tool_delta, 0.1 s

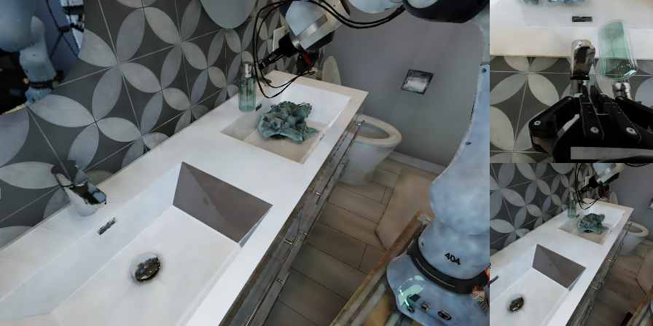R 73 356 996, -62 66 42, -55 2 -84, 13. Camera 647, 0 65 76, 100 0 0

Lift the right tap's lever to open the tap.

R503505469498497502501
